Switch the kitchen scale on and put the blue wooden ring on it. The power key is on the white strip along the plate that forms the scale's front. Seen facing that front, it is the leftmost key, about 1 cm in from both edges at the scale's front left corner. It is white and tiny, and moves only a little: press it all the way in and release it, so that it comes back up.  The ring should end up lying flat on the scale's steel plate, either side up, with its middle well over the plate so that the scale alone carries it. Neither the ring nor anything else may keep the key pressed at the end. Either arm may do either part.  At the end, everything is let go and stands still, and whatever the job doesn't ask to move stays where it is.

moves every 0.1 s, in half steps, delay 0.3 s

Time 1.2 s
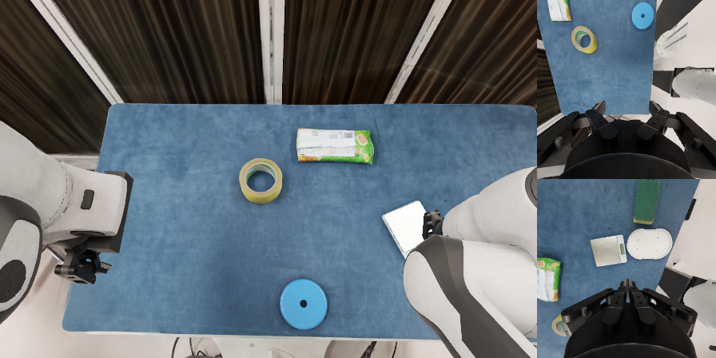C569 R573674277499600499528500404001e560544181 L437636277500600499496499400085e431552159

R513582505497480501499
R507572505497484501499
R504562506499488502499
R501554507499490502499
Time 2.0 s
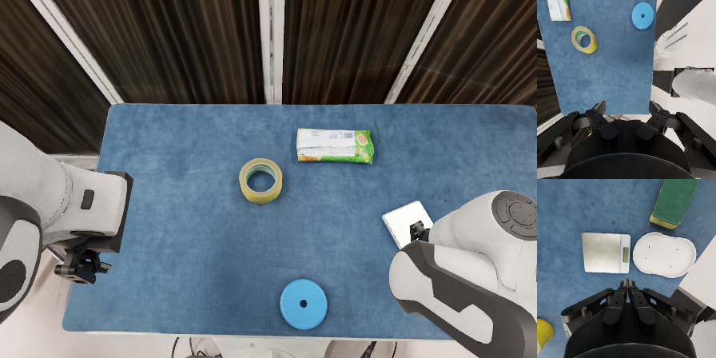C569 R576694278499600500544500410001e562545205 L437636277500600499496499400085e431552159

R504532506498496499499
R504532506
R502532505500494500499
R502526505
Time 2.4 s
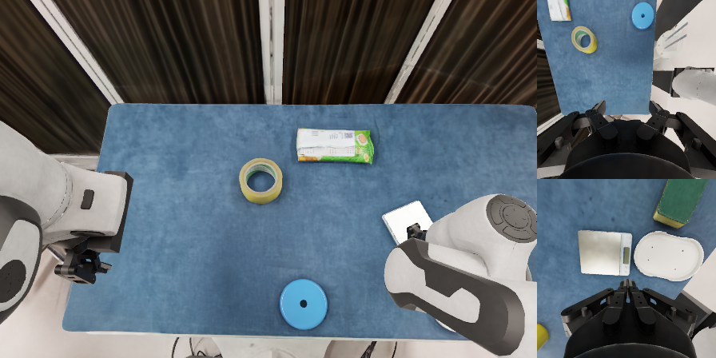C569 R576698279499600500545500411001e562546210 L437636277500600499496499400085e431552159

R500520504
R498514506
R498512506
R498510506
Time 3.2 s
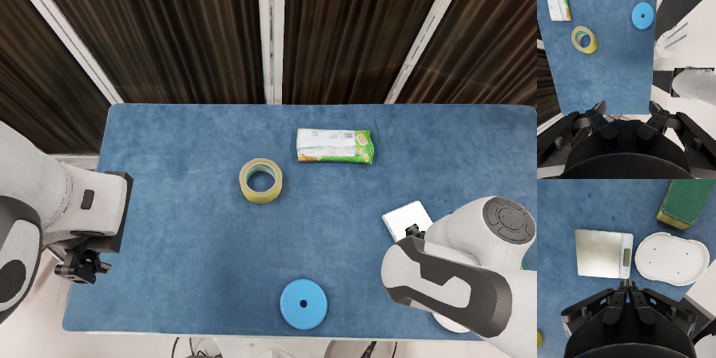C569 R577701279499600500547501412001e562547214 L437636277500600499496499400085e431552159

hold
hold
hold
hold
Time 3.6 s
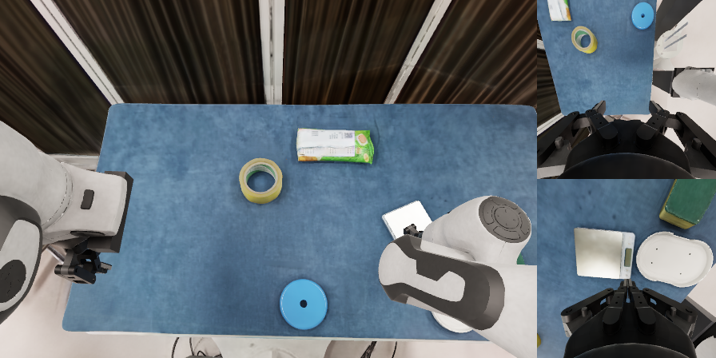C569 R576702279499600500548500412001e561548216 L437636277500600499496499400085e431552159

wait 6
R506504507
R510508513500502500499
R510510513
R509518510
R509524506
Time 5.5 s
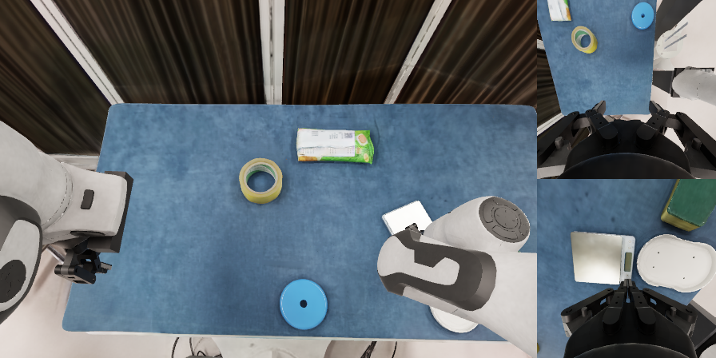C569 R578705281499600500547501412001e561549221 L437636277500600499496499400085e431552159

R500514504
R500512504
R500508504
R501508503
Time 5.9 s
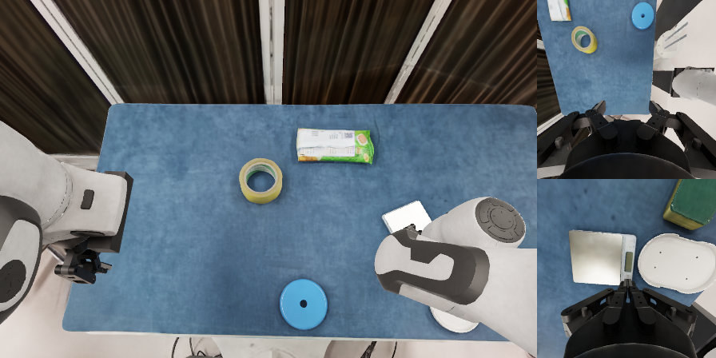C569 R578707281499600500547500412001e561550222 L437636277500600499496499400085e431552159

R501508503
R501506503
R500504500
hold
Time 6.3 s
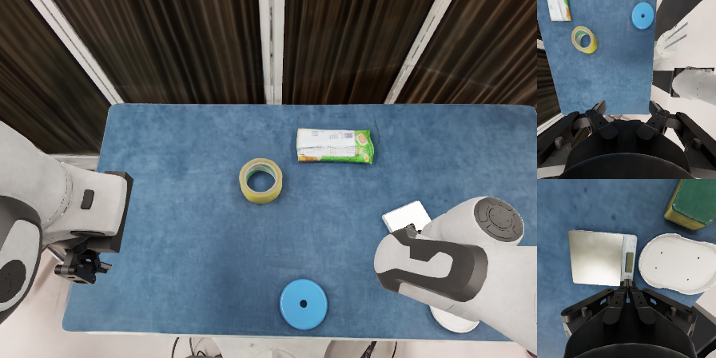C569 R578707281499600500547500412001e561550223 L437636277500600499496499400085e431552159

hold
hold
hold
hold
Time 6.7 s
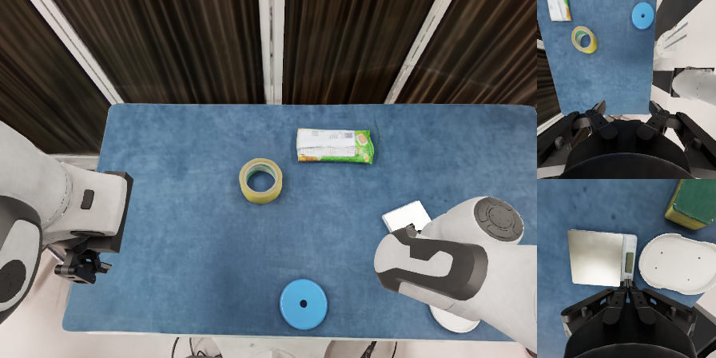C569 R578707281499600500547500412001e561550221 L437636277500600499496499400085e431552159

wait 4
R496456499
R491410496
R491412496
R487426490
R487452484
R488476476
R487488473494504500499
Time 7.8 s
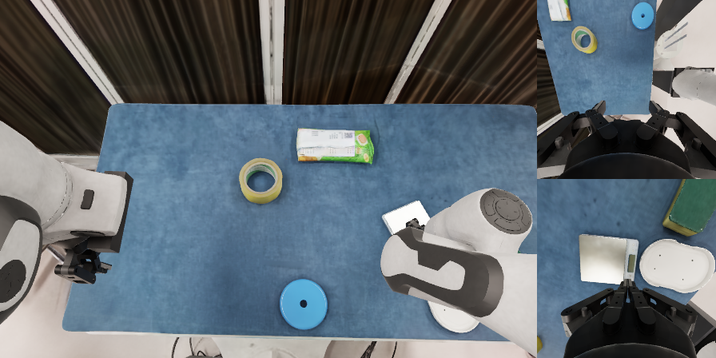C569 R578699284499600501548501412001e562548217 L437636277500600499496499400085e431552159

R489492474494504500499
R490490481
R494488489
R498490495
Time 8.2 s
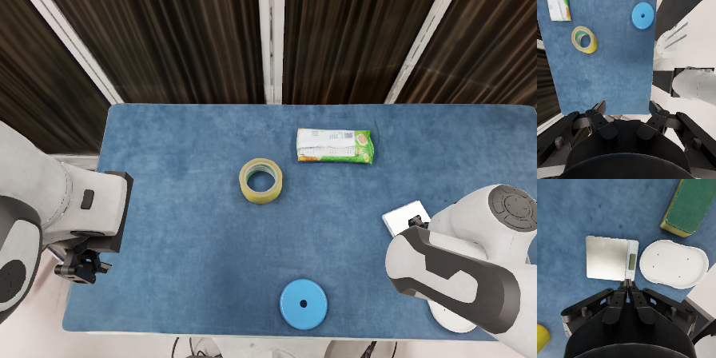C569 R577698282499600500548500412001e562547212 L437636277500600499496499400085e431552159

R499494497
hold
hold
R501504503
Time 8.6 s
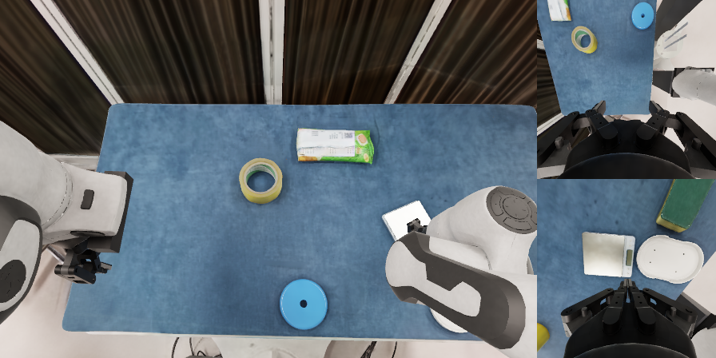C569 R576696280499600499547500412001e562546210 L437636277500600499496499400085e431552159

R501504503
R501504503
R501504503
R501504503
R501504503
R501504503
R474498496503504488540
R447492487504510478540
R435490485505512476540
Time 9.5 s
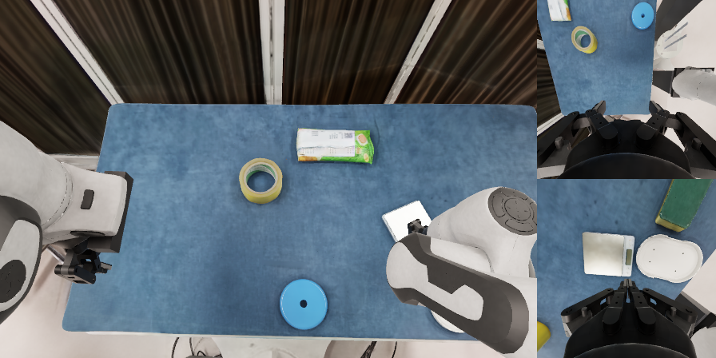C569 R576696280499600499546500411001e562546209 L437636277500600499496499400085e431552159

R415488481510516476540
R408484476510518474535
R423484478512518477526
R422484475509518473517
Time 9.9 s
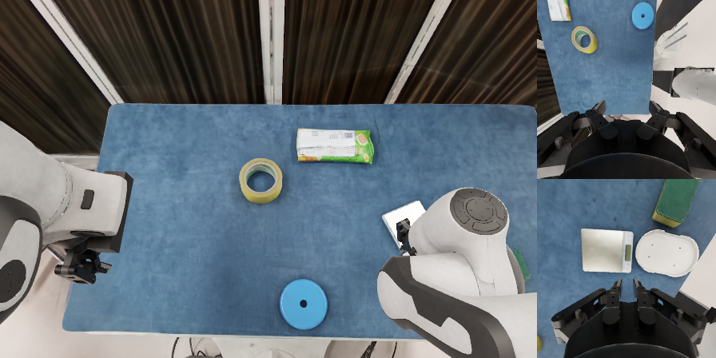C569 R570696279511599499542494410031e560545208 L437636277500600499496499400085e431552159

R422486473509520471508
R432486477508518475500
R426488481509516473500
R425488483508518469500
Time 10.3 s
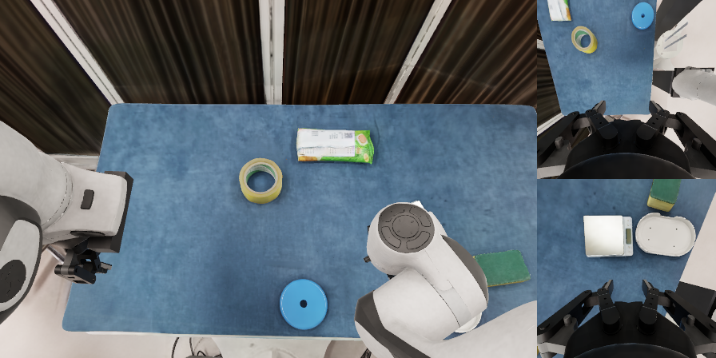C569 R557696275525597501533493406057e557545206 L437636277500600499496499400085e431552159

R434490488507516471500
R425494489507516471500
R419502487506518470500
R426506490504516474500
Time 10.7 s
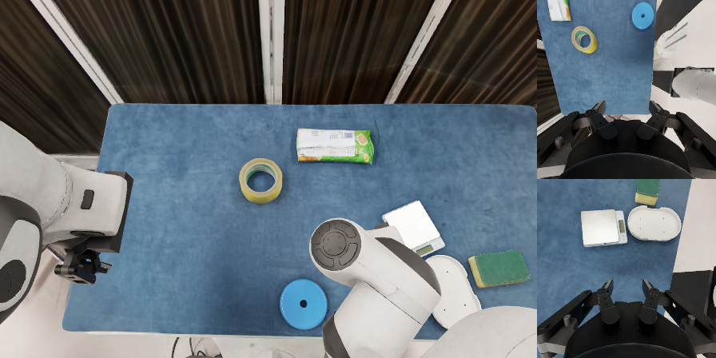C569 R546695271538592502524492403057e552545205 L437636277500600499496499400085e431552159

R419512487503518471500
R414516483501520470500
R421518483500520474500
R421526481500518478500
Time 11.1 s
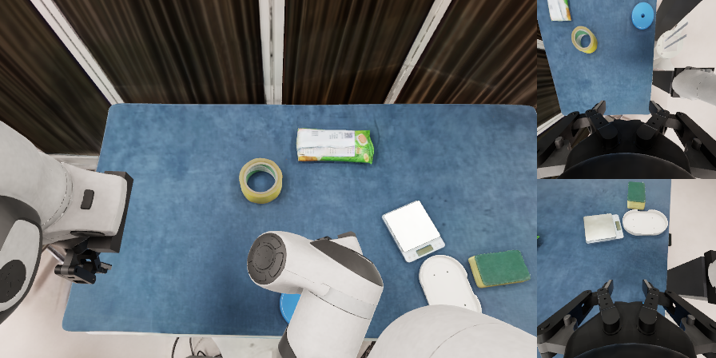C569 R535694269552585503516494401057e547547209 L437636277500600499496499400085e431552159

R430530481499516482500
R440530482497516486500
R447526483496514488500
R455522484495512491500
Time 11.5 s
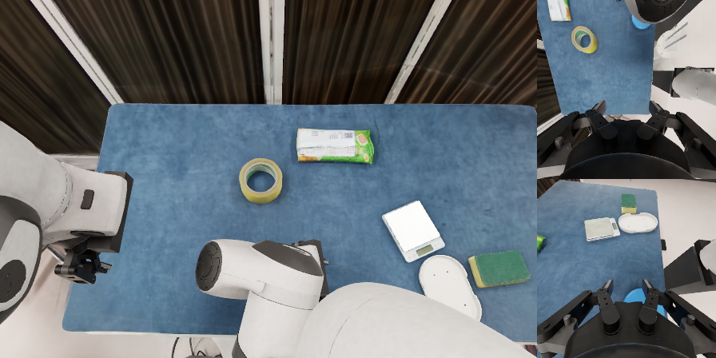C569 R525695267562578502509496400057e540550217 L437636277500600499496499400085e431552159

R465516486496510494500
R475516488495508496500
R485516490494508498500
R488518491494506498500
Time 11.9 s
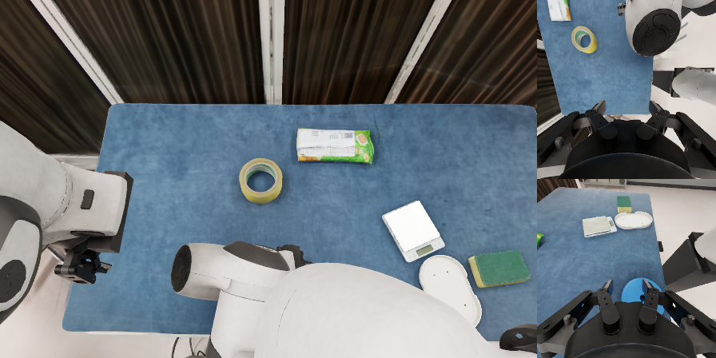C569 R519699265566575500505496400057e535554224 L437636277500600499496499400085e431552159

R490520492496506500500
R490522492496504500500
R491518494
R491514496
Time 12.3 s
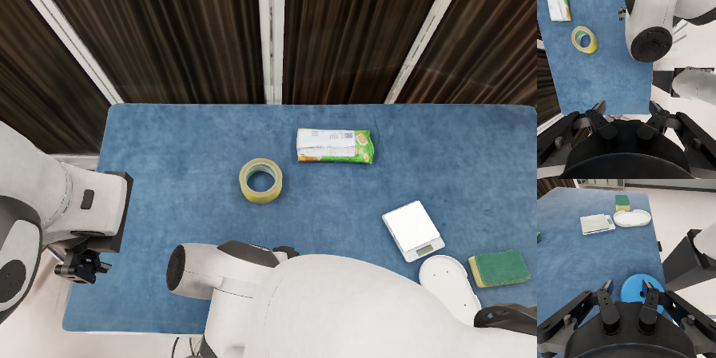C569 R518701265567574499503495400057e533556226 L437636277500600499496499400085e431552159

R492510499
R492506499
R492504499
R492504499
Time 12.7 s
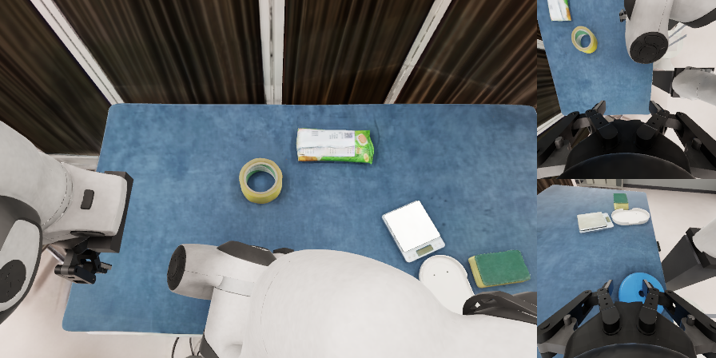C569 R518702264568574498503494400057e533557228 L437636277500600499496499400085e431552159

R494504498
R495504496
R497502497
R497500497
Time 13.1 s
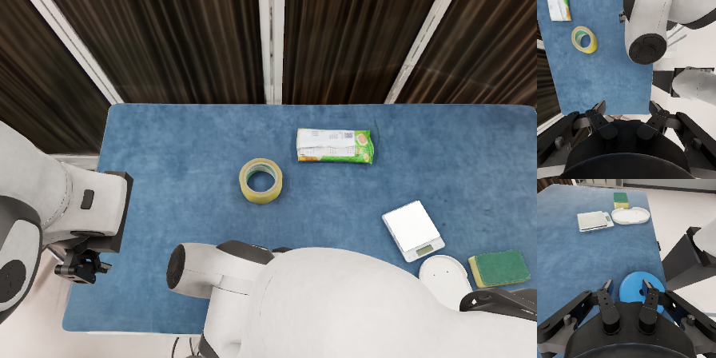C569 R518703265567574497503494400057e532557228 L437636277500600499496499400085e431552159

R497500497
hold
hold
hold
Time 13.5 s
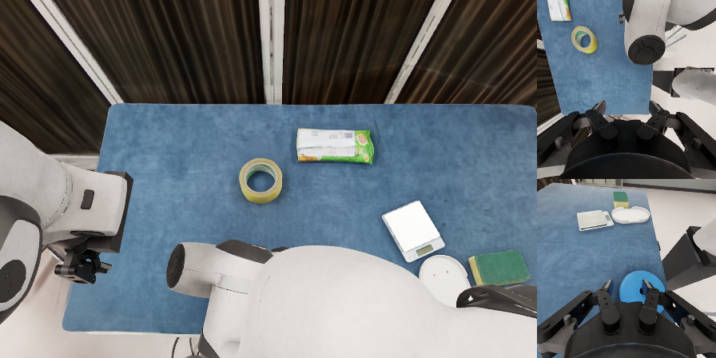C569 R517703264567574497502494400057e532558229 L437636277500600499496499400085e431552159

hold
hold
R500504500
R502510501
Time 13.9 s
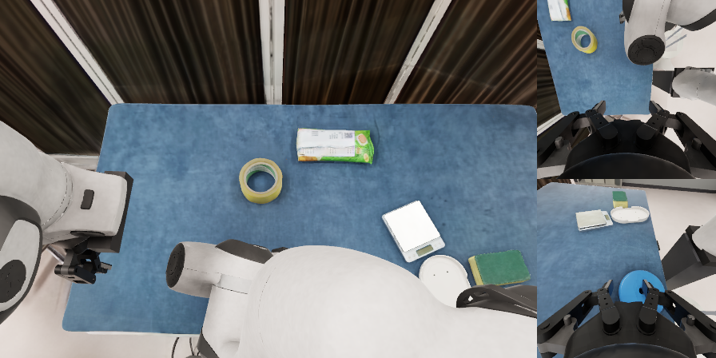C569 R517703264567574497502494400057e532558229 L437636277500600499496499400085e431552159

R502514501
R502516501
R501518503
R500518504
R501518507
R501518507
R503516508
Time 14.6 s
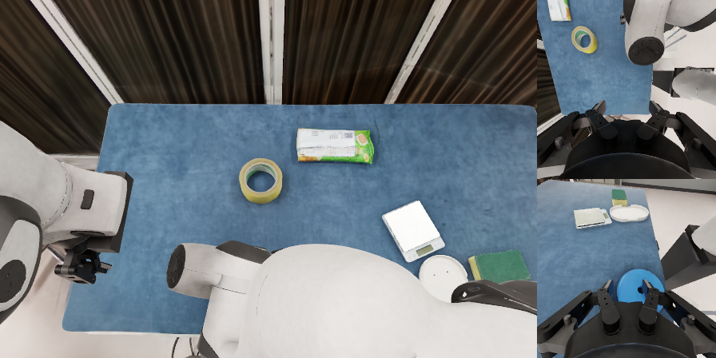C569 R517705263567574496502492400057e532559230 L437636277500600499496499400085e431552159

R504512510
R504508510
R504506512
R506506513
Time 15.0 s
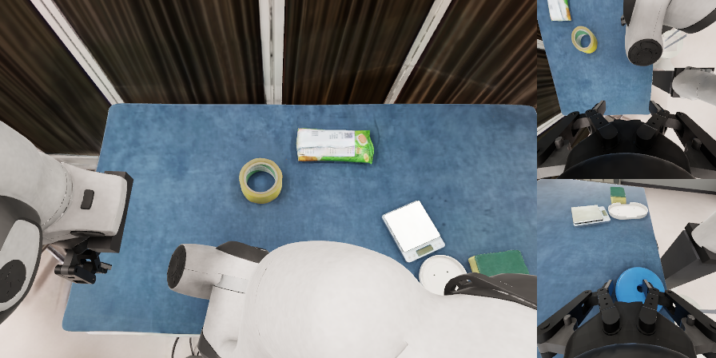C569 R517707262567574495501492400057e531559231 L437636277500600499496499400085e431552159

R506506513
R506504511
R503504508
R502502505
hold
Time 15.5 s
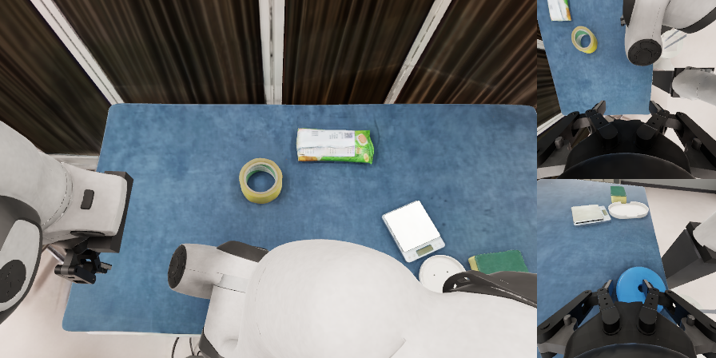C569 R517707263567574496501493400057e531560231 L437636277500600499496499400085e431552159

hold
hold
hold
hold
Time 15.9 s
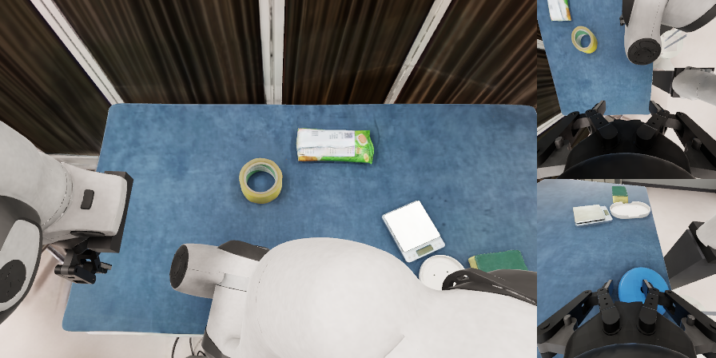C569 R518707264567574496502494400057e531560232 L437636277500600499496499400085e431552159

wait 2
R501498498501500498460
R501498498500500500460
R500498496500500500460
R501500496500500500460
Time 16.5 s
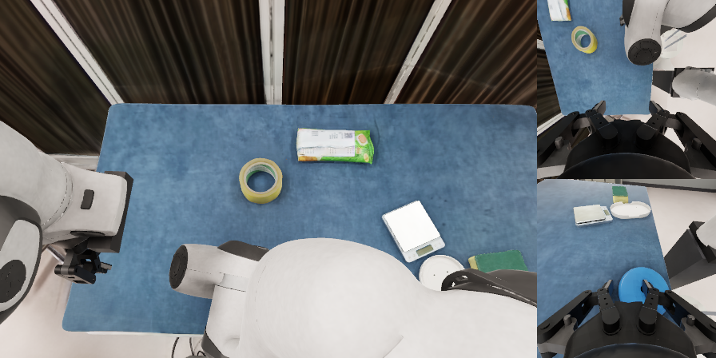C569 R517707264567574497502494400053e531560231 L437636277500600499496499400085e431552159

R501500496500500500460
R502500494500500500460
R502500494
R502500494
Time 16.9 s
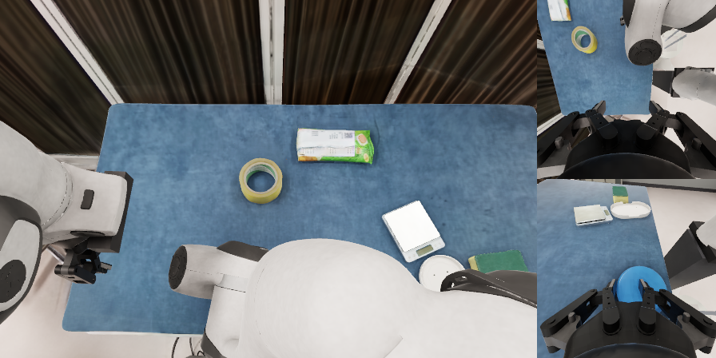C569 R517707264567574497502494400043e531560231 L437636277500600499496499400085e431552159

R501486496
R503472499
R507442503
R513412505
R514418502
R513434494
R513456488494500498490
R511474483493500497490
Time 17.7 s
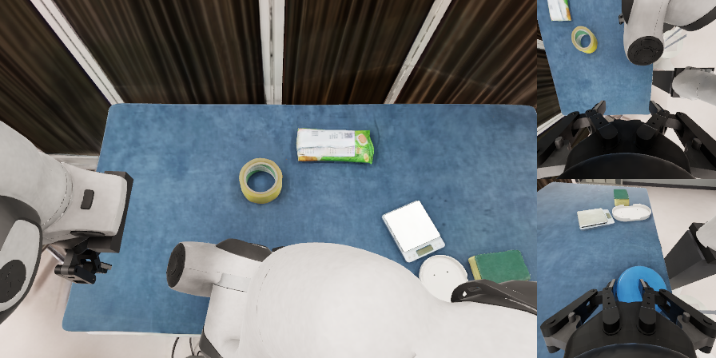C569 R517702266567575499502496400043e532558228 L437636277500600499496499400085e431552159

R512482481491500496490
R507486488492500499490
R504488495
R502492501
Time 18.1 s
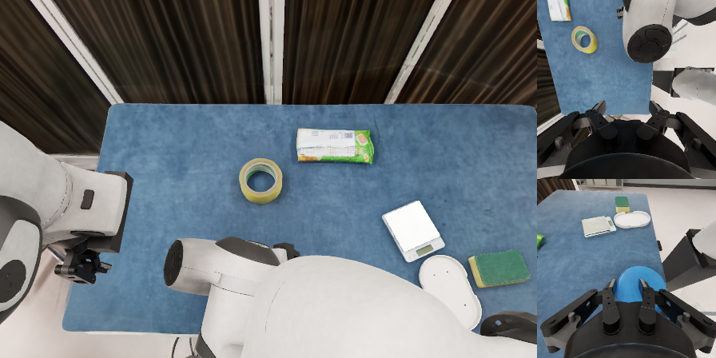C569 R518698266567574498502496400043e534555224 L437636277500600499496499400085e431552159

R502494501
hold
hold
hold
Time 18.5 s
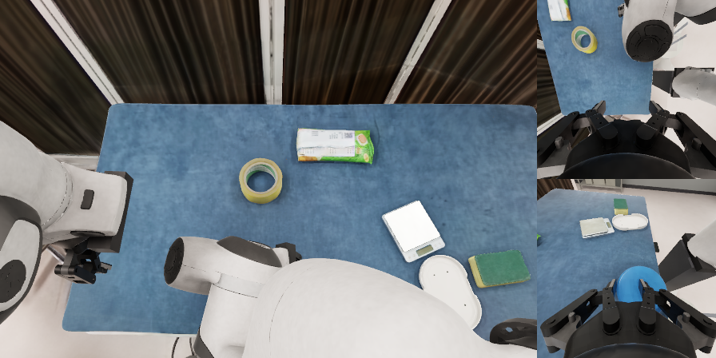C569 R519696265567574496502493400043e535554223 L437636277500600499496499400085e431552159

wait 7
R523498518
R547492534
R570488550
R563488547
R570490552
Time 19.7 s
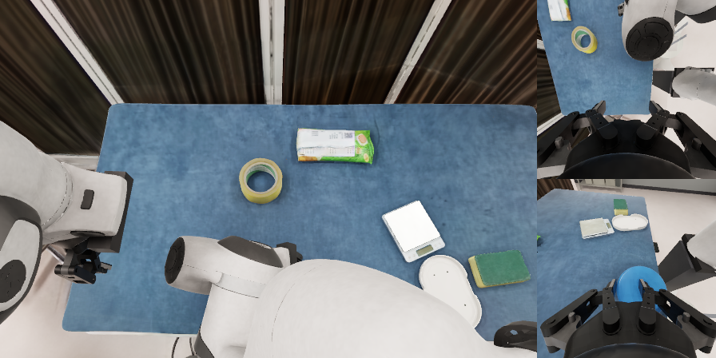C569 R520696265567574496501493400043e536554223 L437636277500600499496499400085e431552159

R569494554504494501490
R576498558504494501490
R560502548503494503490
R564504549503494503490
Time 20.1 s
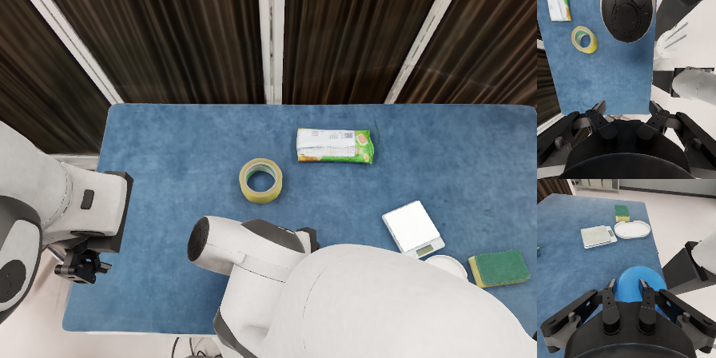C569 R530694272568573494499492400043e539553223 L437636277500600499496499400085e431552159

R567504553503494503490
R576504558503492503490
R560504548503494503490
R562504549503494503490
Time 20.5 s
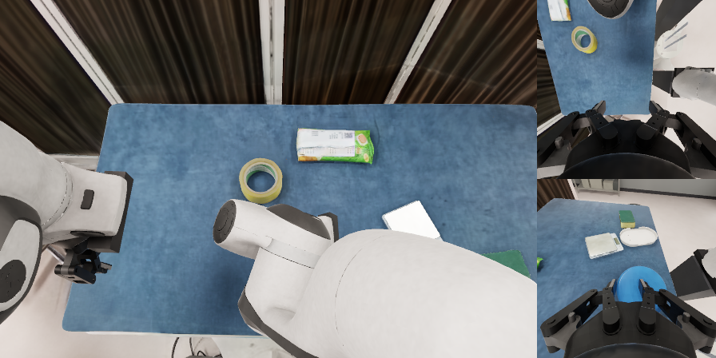C569 R540693278568573494499492400043e542552224 L437636277500600499496499400085e431552159

R565506554503492503490
R572506561503492503490
R559506552503494503490
R562508555503494503490
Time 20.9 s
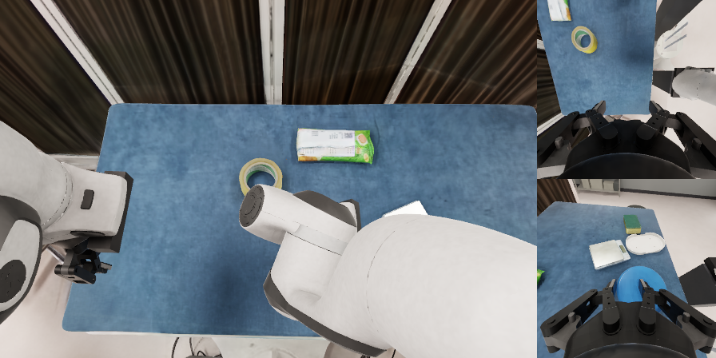C569 R550693284568573494499492400043e545553226 L437636277500600499496499400085e431552159

R563510562503494503490
R569512569503492503490
R556514559501494503490
R560518561502494501490
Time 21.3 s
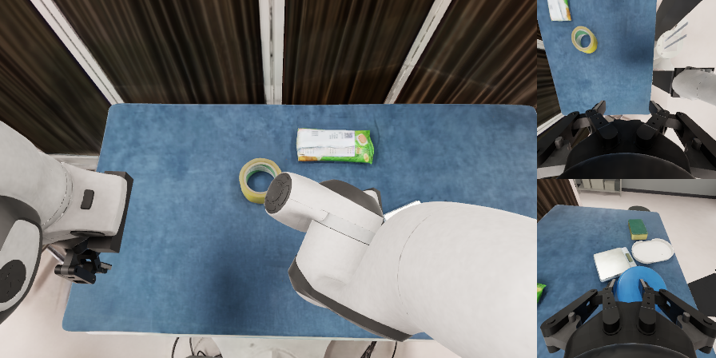C569 R560693290568573494499493400043e548553227 L437636277500600499496499400085e431552159

R563522564502494501490
R572526572502494501490
R559526562499494502490
R556532559499494502490
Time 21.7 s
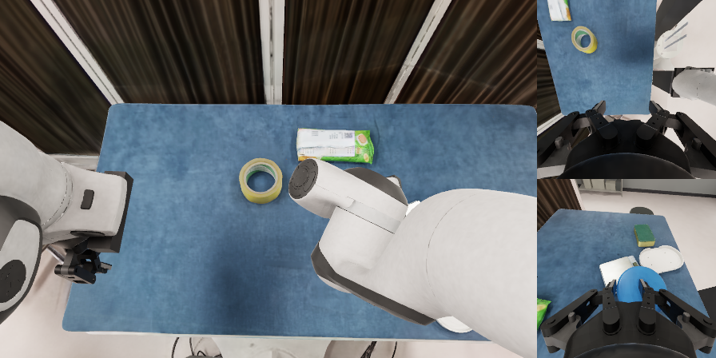C569 R570693296568573495499494400043e551553229 L437636277500600499496499400085e431552159

R549534556502494501490
R545536555502492501490
R542536551502492501490
R537532547500494500490
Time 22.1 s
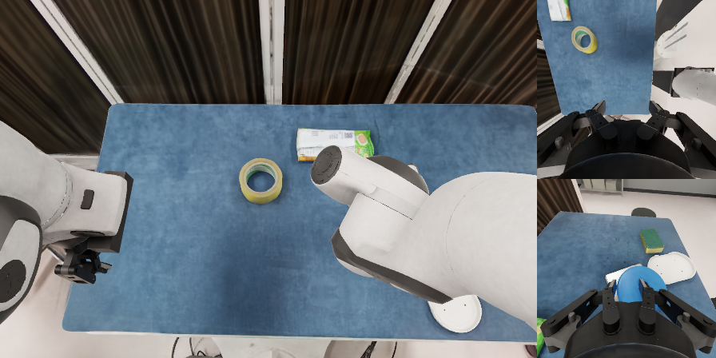C569 R579694302567574494499493400043e553555233 L437636277500600499496499400085e431552159

R530528542500494500490
R524526538502494501490
R517528533502492501490
R512530529502492501490
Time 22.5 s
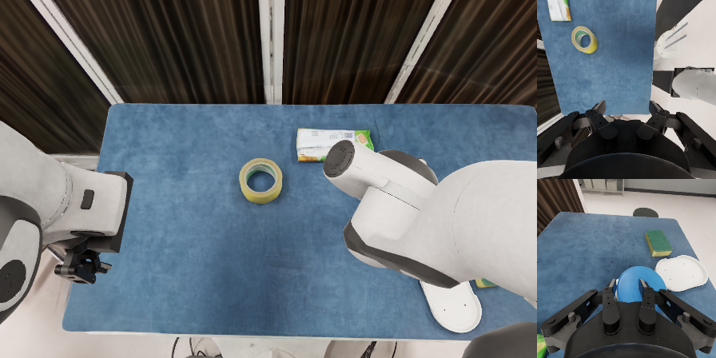C569 R584697306567574494499493400043e555558236 L437636277500600499496499400085e431552159

R509532525502492501490
R506534522502494501490
R506532522502494501490
R506526522504494501490
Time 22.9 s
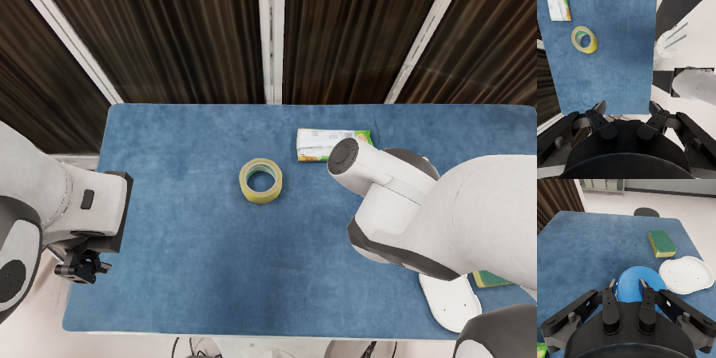C569 R585699307567574494499493400043e555559238 L437636277500600499496499400085e431552159

R508522523504494500490
R508516523504496500490
R508516523
R506514522
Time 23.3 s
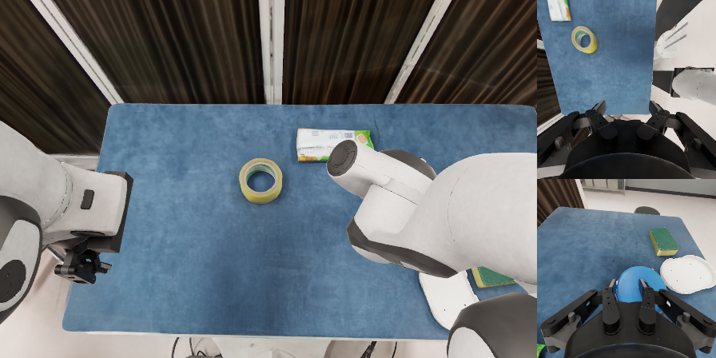C569 R585701307567574494500492400043e555560240 L437636277500600499496499400085e431552159

R507516520
R506514517
R504512512
R500506506
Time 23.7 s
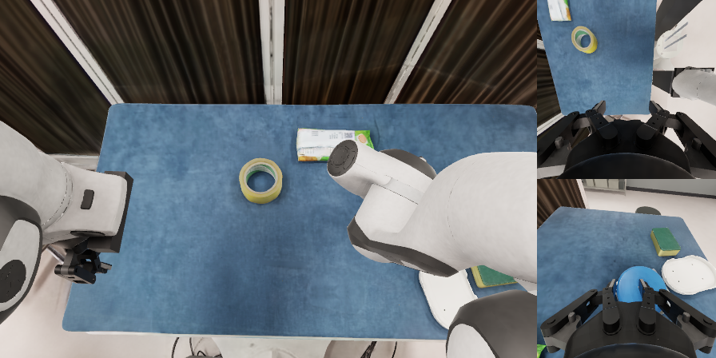C569 R586701308567574495501492400043e555561240 L437636277500600499496499400085e431552159

R499502504
hold
hold
hold
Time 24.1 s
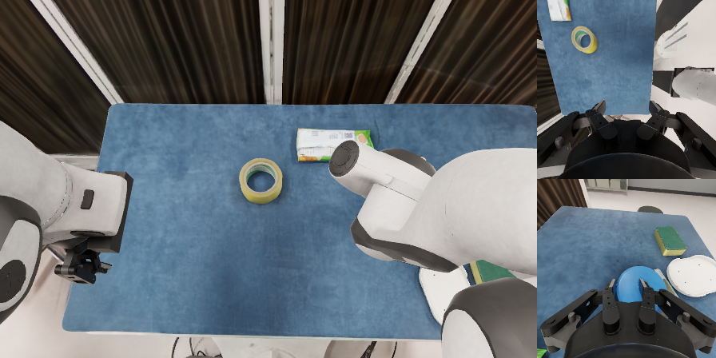C569 R586703310567574496502494400043e555562242 L437636277500600499496499400085e431552159

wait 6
R499480497
R499460497
R484460491
R472462484
R465470475
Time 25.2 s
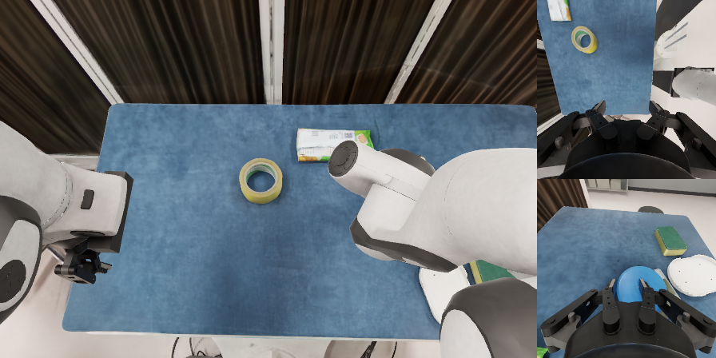C569 R586703310567574497502494400043e555562241 L437636277500600499496499400085e431552159

R470478468
R482488469
R492494471494504498490
R500494474494504498490
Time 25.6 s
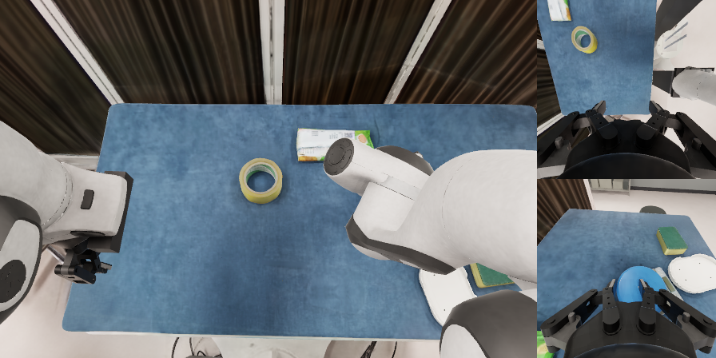C569 R582700311567574499504496400043e554560240 L437636277500600499496499400085e431552159

R501500477496504499490
R502504479496504499490
R500504483496504499490
R500508485
